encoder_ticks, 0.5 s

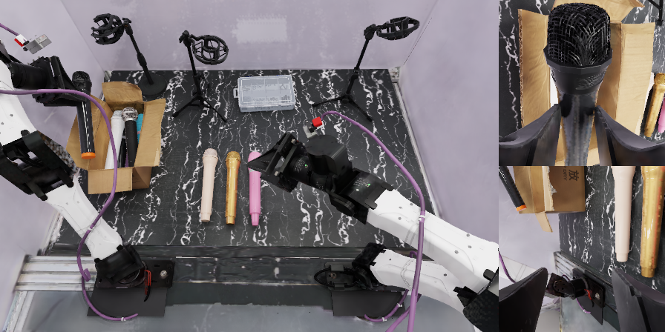R joints 44 57 41 -9 -6 70, 210 -28 216, 58 70 -42, -1 -51 -86, 62. L joints 33 124 143 -89 35 16, 404 460 248, 54 -33 -78, 6 -90 43, 33. Camera -131 -17 834, 49 2 -87, 1 -100 -2
2553,2697,2517,1949,1984,2840,62,2418,3461,3671,1035,2444,2230,33

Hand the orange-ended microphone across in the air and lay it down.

2548,2774,2541,2011,1941,2823,62,2378,3329,3434,1127,2474,2186,0
